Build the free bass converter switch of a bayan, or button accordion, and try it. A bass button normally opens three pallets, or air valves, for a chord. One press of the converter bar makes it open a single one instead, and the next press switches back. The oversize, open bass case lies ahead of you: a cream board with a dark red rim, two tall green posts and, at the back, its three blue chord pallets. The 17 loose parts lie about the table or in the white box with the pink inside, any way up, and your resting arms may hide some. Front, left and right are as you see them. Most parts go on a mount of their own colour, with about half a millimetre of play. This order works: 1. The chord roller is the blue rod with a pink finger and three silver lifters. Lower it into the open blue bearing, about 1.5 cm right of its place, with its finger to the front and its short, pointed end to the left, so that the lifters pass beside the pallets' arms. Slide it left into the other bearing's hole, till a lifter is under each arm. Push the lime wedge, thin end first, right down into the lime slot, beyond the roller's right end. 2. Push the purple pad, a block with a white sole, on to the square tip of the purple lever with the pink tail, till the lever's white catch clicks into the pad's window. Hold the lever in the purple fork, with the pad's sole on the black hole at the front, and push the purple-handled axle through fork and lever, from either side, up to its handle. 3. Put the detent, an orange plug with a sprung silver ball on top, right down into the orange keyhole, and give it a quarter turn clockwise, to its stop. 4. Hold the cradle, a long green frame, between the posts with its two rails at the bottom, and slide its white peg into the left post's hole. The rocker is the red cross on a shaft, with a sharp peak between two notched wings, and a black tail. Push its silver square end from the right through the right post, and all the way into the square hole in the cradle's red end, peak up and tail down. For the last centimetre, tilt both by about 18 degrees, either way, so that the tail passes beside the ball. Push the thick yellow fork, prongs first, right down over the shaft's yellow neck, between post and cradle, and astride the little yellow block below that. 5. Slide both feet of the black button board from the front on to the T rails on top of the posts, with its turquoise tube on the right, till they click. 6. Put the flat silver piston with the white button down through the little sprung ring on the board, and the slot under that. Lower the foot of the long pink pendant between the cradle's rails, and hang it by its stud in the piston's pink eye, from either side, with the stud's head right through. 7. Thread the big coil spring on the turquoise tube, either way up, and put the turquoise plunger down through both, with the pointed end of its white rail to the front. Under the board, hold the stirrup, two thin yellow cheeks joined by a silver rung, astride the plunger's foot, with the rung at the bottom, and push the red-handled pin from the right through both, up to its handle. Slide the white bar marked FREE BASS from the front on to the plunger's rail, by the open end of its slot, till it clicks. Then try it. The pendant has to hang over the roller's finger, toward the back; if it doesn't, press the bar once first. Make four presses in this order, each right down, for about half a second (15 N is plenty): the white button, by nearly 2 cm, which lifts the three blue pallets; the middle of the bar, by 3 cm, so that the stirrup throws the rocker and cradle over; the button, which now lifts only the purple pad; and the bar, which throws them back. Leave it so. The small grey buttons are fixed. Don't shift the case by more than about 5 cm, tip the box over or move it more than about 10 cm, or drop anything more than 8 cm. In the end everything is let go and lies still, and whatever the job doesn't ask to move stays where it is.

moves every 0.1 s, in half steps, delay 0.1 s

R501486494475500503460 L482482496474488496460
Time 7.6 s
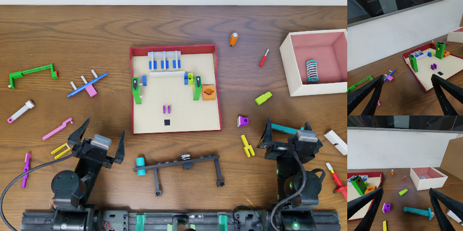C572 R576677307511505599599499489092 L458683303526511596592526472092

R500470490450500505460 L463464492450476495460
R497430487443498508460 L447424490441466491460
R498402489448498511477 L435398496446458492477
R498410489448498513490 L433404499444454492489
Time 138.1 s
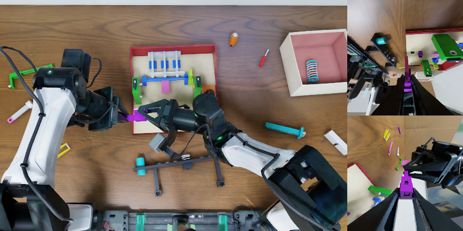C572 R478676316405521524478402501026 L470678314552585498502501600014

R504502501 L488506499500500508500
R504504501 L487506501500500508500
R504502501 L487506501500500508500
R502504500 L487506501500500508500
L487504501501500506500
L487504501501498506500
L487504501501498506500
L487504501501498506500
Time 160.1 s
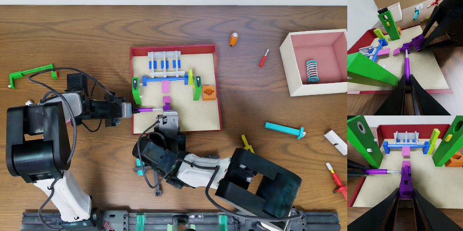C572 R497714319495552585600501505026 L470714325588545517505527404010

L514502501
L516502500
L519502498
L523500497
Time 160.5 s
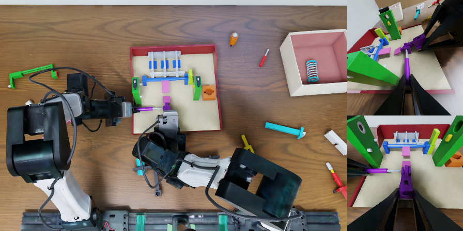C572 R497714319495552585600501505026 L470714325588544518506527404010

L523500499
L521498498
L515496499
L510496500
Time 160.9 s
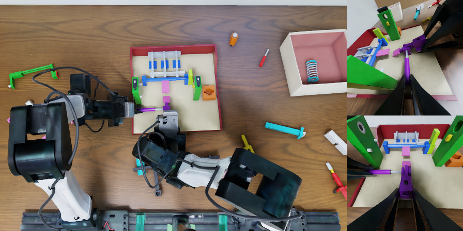C572 R497714319495552585600501505026 L472714325588544517506526404010

L510496500
L510496500503504503500
L508496500
L508496500
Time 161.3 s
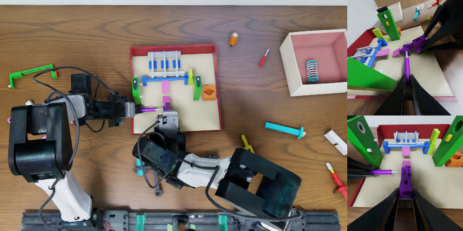C572 R497714319495552585600501505026 L472714325588545517506526404010

L506496501
L504498499
hold
hold
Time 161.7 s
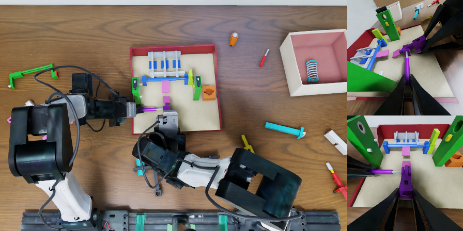C572 R497714319495552585600501505026 L473714325587545517505527404010

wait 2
L504498501
L508498500
L510498500
L510498500
L504500499
hold
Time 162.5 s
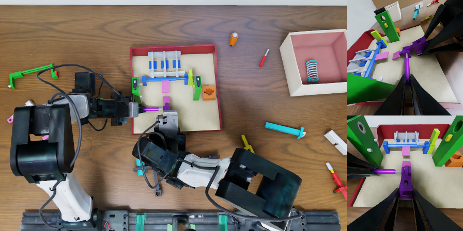C572 R497714318495552585600501505026 L474714325587546516503528404010

hold
hold
hold
L497500497
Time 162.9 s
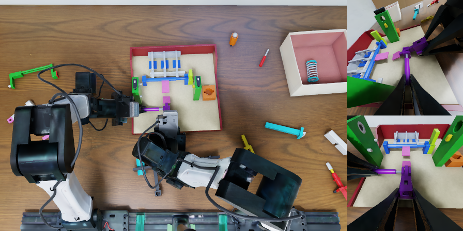C572 R497714318495552585600501505026 L475714325588546516503528404010

hold
hold
hold
hold
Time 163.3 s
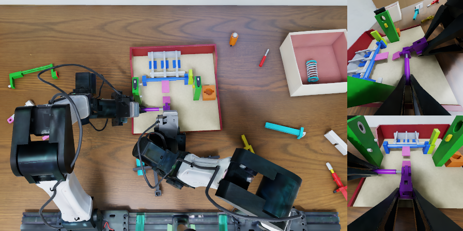C572 R497714318495552585600501505026 L475714325588546516504527404010

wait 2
R500500502500500500514
R500500502500500500509
R500500502500500500505
hold
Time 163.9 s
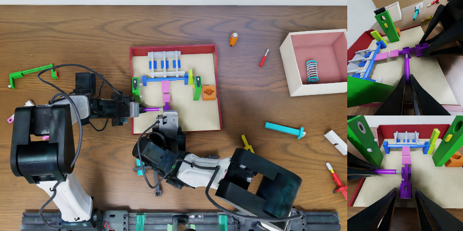C572 R497714318495552585600501505036 L475714325587546516504527404010

hold
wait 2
R498488479
R501474459
R523468460
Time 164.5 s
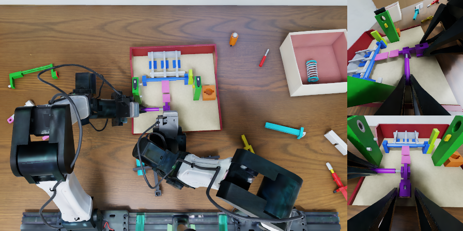C572 R497713317496553585600499505035 L475714325588545517504528404010

R545472473503504505500
R548490486
R546498488
R543500489
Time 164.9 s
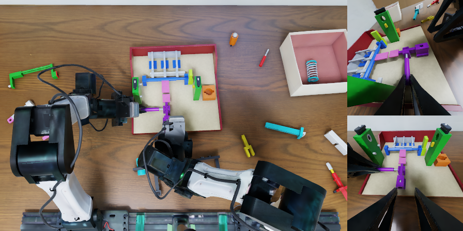C572 R501707312494552585600502506035 L475714325588545517504527404010

R545498490
R538498494
R530504496
R521510498 L506500501
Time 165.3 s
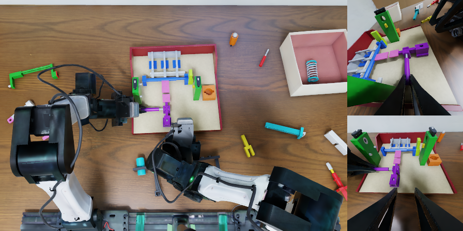C572 R506705311494551586600503505035 L475714325588545517504527404010

R516512500 L512500501
R514512501 L516500500
R512512501 L518500500
R512512501 L524498501
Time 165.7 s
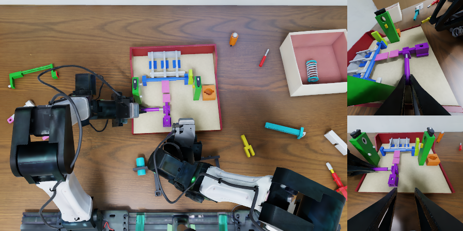C572 R507705310494551586600503505035 L475714325588544517505528404010

R510510500 L528498502
R506508499 L524498501
R502506498 L518498502
R500504500 L516498502
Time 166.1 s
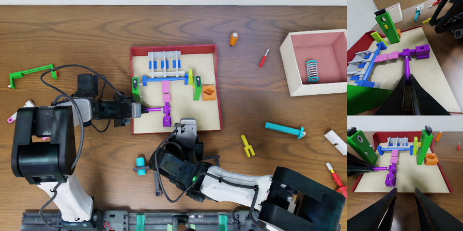C572 R508706311496552586600502504035 L476714325588544518505528404010

R500504500 L516498502
R500504500 L516498502
L516498502
L514498501
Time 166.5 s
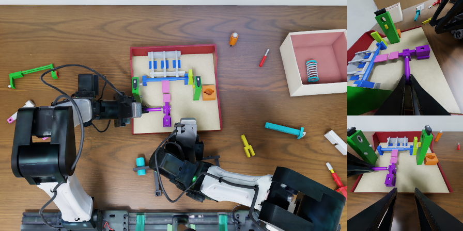C572 R508706311496552586600502504035 L477714325588544518505527404010

L508500502
L506500501
L504500501
hold
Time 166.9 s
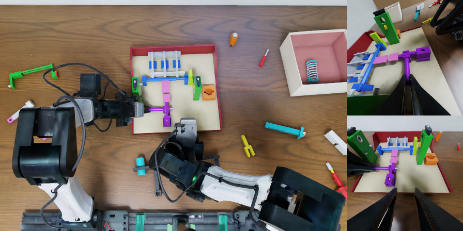C572 R508706311496552585600501504035 L478714325588545517505527404010

hold
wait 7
L503500503502500500514
L503500503502502500506
L497502503
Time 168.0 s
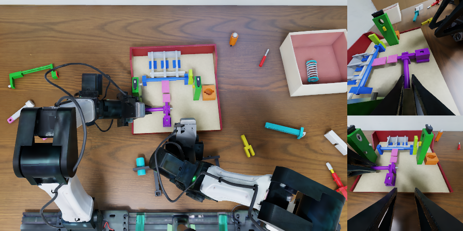C572 R508707311496552585600501504035 L480714324588544515503527404018

L479504512502494502500
L479506510500494502500
L484506507500494502500
L486506507
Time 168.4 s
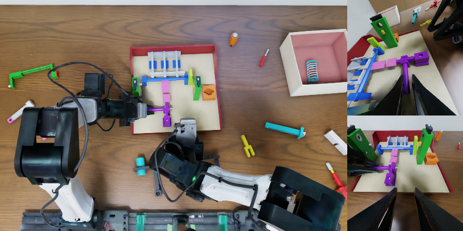C572 R508707311496552585600501504035 L481713324589544515502528404016

L473500502
L463494500
L468490505
L472486504508500502500
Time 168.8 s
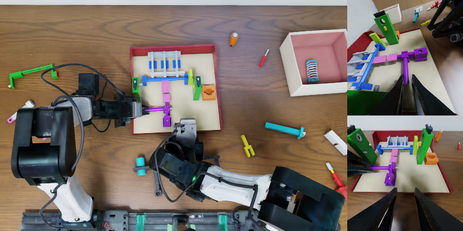C572 R508707311496552585600501504035 L476713324588545516505524403016

L477484503510500502500
L474482505510500502500
L478480505510502502500
L481476510512502503500
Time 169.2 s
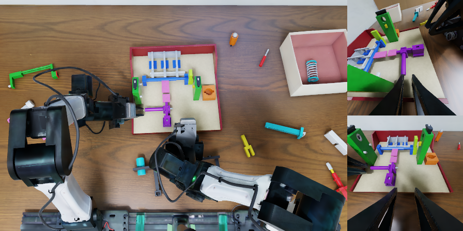C572 R508707311496552585600501504035 L472713322588545515506522403016

L483476513514502501500
L483476511512502501500
L484476509512502501500
L489478512514502501500
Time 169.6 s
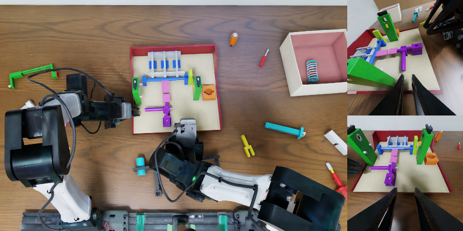C572 R508707311496552585600501504035 L470711322588545515505522403016

L493482511512502503500
L498482510510502502500
L497482512510500502500
L497484512510500502500
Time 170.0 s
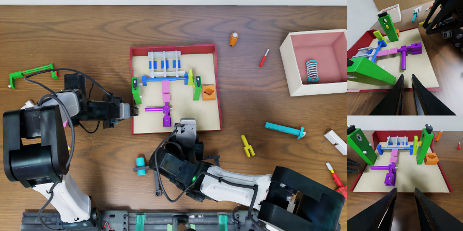C572 R508707311496552585600501504035 L469711322588545515505524403016

L498484510508500502500
L498488508
L499492506
L499496504
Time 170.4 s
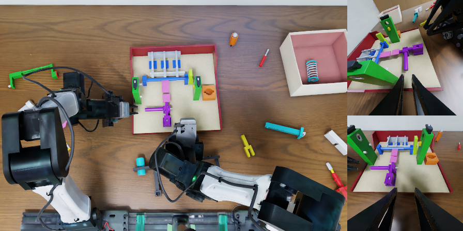C572 R508707311496552585600501504035 L469709323588545516504527404016

hold
hold
hold
hold
R505474503496504499519
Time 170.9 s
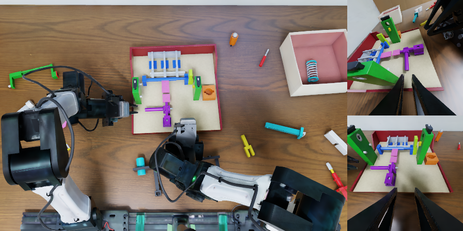C572 R508707311496552585600501504035 L469709324588545517504527404016

R511448507494506501519
R512406513494510509509
R502366519500514520500
R514348521497518522500
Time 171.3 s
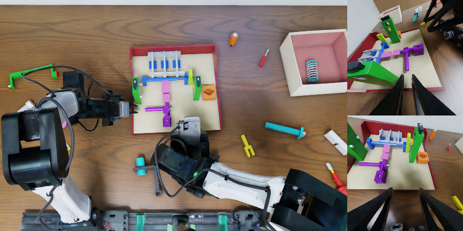C572 R515702310504559581600490502053 L469709324588545517504527404016

R523346524493520521500
R522354556489526522500
R516368585487530522500
R509410617485530521500
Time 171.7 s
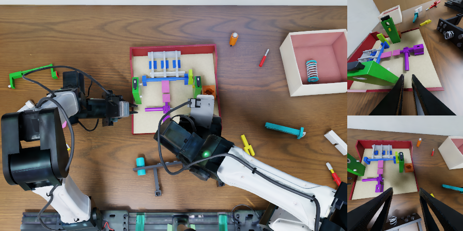C572 R522681316514565575599491489053 L469709324588545517504527404016

R502456630482526516500
R505496634480520514500
R507510635483514513500
R517522629485510513500
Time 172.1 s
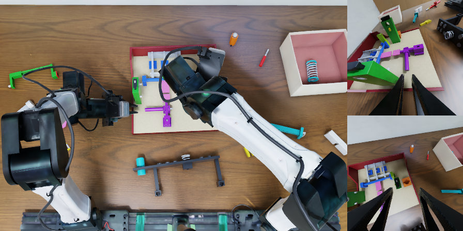C572 R525675338523573565595495471053 L469709324588545517504527404016

R523528626487508512500
R533536620487508512500
R540540617489508512500
R548544607491506512500
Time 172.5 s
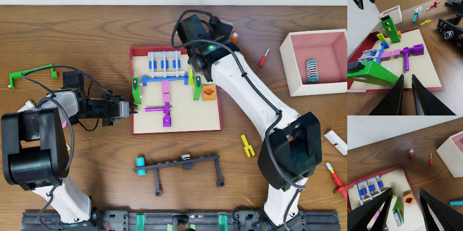C572 R532683360526579556592497462053 L469709324588545517504527404016

R552544600491506512500
R550540587493504511500
R547536576495504511500
R541536564498502510500
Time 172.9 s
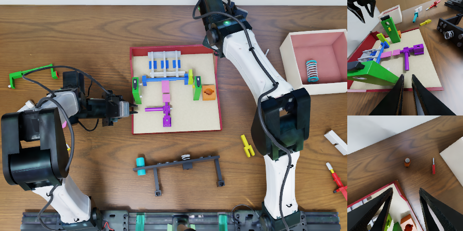C572 R544693376526583549589498455053 L469709324588545517504527404016

R540538560498502510500
R529546554501498506500
R519552551503496505500
R502532535503496505500
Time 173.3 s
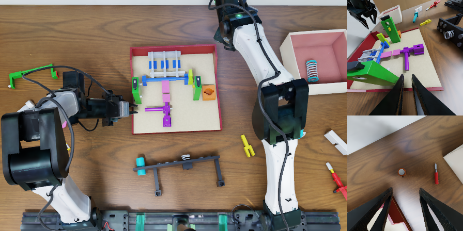C572 R552703384526585546588500452053 L469709324588545517504527404016

R493508521501496504500
R490486516505496503500
R491478514505496503500
R491480512505496503500
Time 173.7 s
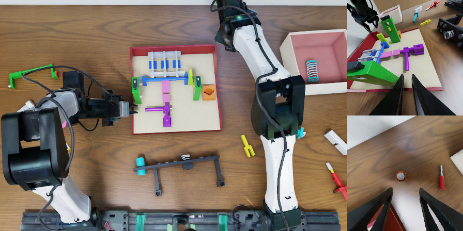C572 R553708386525586545588500452053 L469709324588545517504527404016

R491480512505498503500
R494484509
R495490505
hold
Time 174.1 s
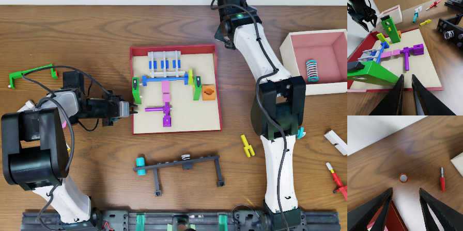C572 R552706388523585547588502453053 L469709324588545517504527404016

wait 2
R502482502497486503500
R503466507492472507500
R508448510492450510500
R511440515493436513500
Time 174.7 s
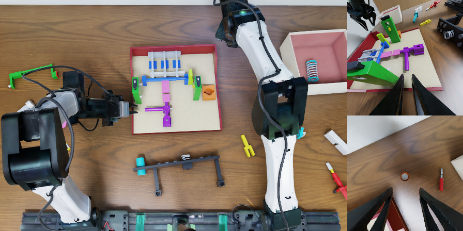C572 R552702388518587547592503460053 L469709324588545517504527404016

R511462507493418515500
R502472509498406518500
R496492501503398521500
R491498502511396523500
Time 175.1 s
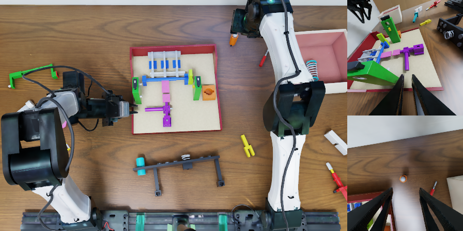C572 R558695391495589546599509494053 L469709324588545517504527404016

R490504500521394523500
R492504500530396523500
R495504497539398525500
R499508494545402526500
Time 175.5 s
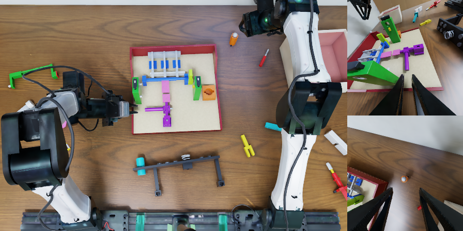C572 R561693393463582545589517541053 L469709324588545517504527404016

R504520491551408528500
R507530489553414528500
R503538486547430527500
R499540487541444526500
